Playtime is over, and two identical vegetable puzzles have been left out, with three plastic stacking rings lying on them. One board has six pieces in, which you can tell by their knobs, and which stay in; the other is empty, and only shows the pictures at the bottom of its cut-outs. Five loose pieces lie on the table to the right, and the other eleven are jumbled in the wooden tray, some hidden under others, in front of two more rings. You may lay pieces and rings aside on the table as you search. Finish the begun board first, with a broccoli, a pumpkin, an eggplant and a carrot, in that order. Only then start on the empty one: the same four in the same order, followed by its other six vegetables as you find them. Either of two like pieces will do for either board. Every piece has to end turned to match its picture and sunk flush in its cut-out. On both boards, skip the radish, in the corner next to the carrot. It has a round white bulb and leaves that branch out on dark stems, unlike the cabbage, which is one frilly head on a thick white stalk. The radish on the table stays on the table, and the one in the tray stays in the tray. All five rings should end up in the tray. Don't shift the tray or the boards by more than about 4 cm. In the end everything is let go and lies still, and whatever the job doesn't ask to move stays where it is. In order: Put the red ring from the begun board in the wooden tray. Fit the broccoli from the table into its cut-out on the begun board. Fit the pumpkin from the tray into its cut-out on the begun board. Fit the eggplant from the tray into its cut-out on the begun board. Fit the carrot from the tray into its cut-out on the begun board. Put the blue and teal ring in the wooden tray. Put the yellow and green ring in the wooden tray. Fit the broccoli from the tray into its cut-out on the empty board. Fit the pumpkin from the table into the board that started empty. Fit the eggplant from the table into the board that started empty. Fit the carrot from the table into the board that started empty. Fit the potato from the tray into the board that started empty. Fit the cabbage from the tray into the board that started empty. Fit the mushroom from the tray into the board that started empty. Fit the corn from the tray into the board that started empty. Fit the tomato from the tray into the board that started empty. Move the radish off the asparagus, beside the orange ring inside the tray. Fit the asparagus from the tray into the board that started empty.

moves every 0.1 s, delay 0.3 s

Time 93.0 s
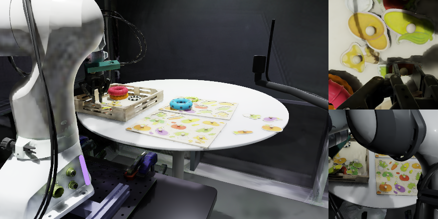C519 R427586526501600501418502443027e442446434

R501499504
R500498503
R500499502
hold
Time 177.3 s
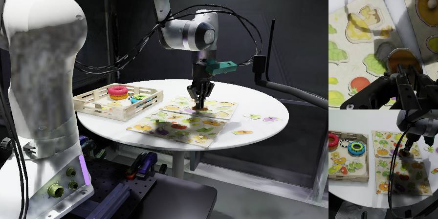C519 R534582499498600500424498435013e483446419

R474498522
R472498523501502498490
R474498521
R475498521
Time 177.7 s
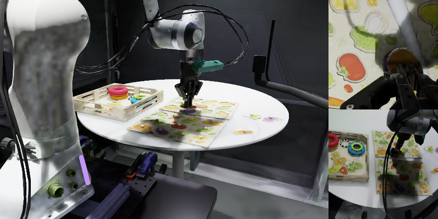C519 R523582505498600500423498437013e479445421

R477498520501501498490
R484498516
R491502513501501498490
R496506510
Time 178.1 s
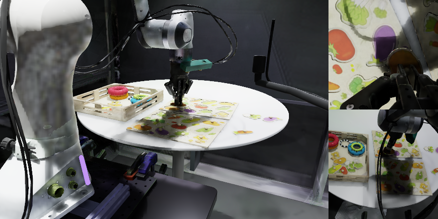C519 R513581510498600500421498438013e475445424

R499509509
R499511509501501498490
R499513510
R501513510
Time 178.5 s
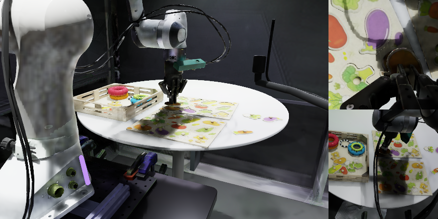C519 R509582513498600500421498439013e473445425

R502513510
R504512509
R505511509
R506510509
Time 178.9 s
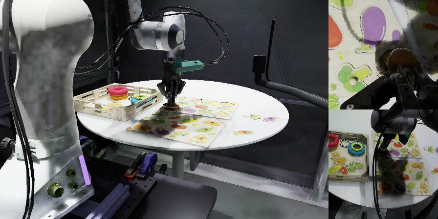C519 R507583513498600500420498440013e473446426

R506510509
R506508509
R506507509
R506506509
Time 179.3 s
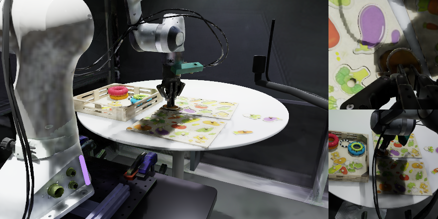C519 R507585513498600500420498440013e473447426

R506506510
R506506509
R506506509
R505505507
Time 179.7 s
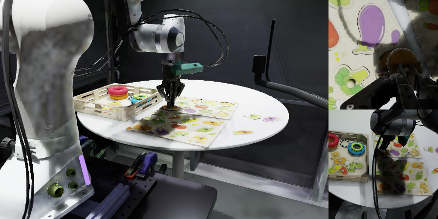C519 R507585513498600500420498440013e474447426

R505503506
R504501504
R502501502
hold
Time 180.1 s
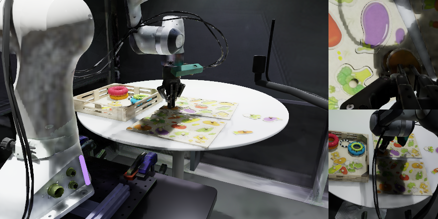C519 R508587514499600501420500440013e474448427

hold
R499501498
R499499498
R499498498
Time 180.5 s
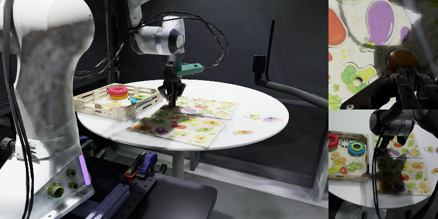C519 R508587516500600501420501440013e474449428

R499498498
R499498498
R499498498
R499498498
R499498498
R499498498
R499498498
R499498498
R499498498
R499498498
R500499499499500500514
R500500500499500500514
R500500501500500500514
R501500502500500500505
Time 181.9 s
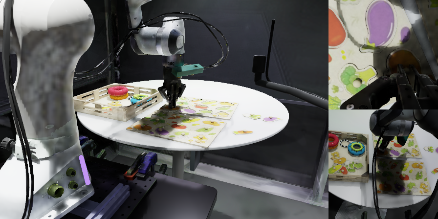C519 R508587515500600501420500440013e474449428

R501500502
R501500502
R501500503
R501500503
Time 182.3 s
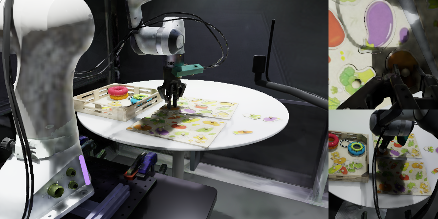C519 R508587515500600500420500440027e474449428

R501500503
R501500502
hold
hold
hold
R500502501
R500502501
R500502501
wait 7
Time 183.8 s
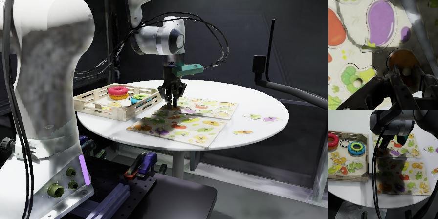C519 R508587516500600500420500440027e474449428

hold
R500488500
R500476499500501500500
R513473495501505500500
R526473489501509500500
R534476484501511500500
R541483481501512501500
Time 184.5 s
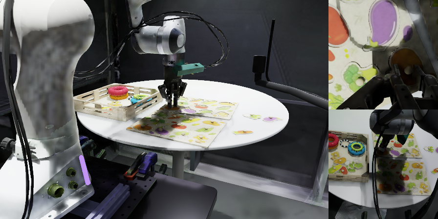C519 R509586517500600500420500440027e474449428

R543489481502512502500
R543492482502512503500
R531494486502510503500
R531496488502510503500
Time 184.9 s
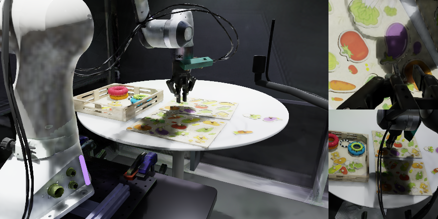C519 R520580514502600500415502447027e475447426

R533497490503510503500
R538498489503511503500
R532500491503510503500
R535500491502510503500
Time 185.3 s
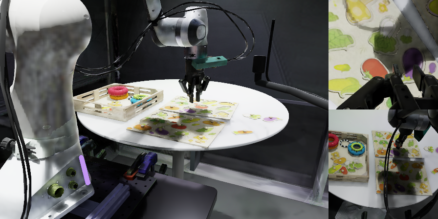C519 R533578509503600501410503456027e480448423

R536501491503511503500
R540500491503511503500
R533501493503510503500
R535501492503510503500
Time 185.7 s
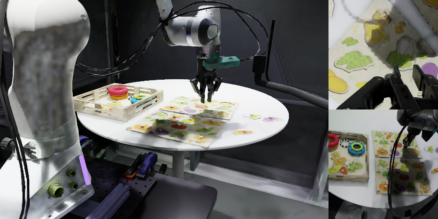C519 R544578505503600502407503464027e483449422

R537501492503511503500
R542500491503512503500
R534500493503510503500
R536500493503510503500
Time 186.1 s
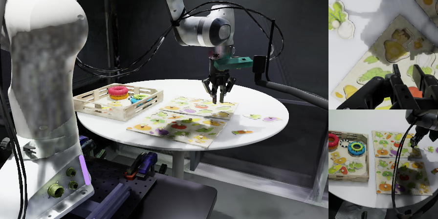C519 R555577502503600503404504472027e487451421

R538501493503510503500
R542501492504511503500
R535501494504510503500
R537502493504510503500
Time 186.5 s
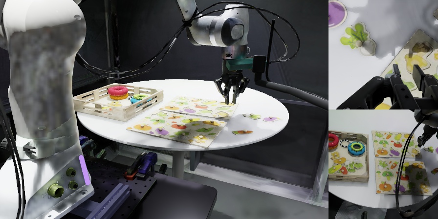C519 R566577498503600503402504481027e491455421

R539502493504511503500
R544501493504512503500
R537501495503510503500
R536502495504510503500
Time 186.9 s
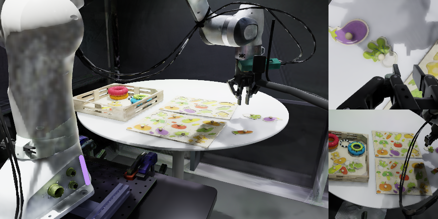C519 R578576495503600504401503490027e495459420

R533502496504509503500
R531502497504509503500
R529502497504508503500
R525502498504507503500
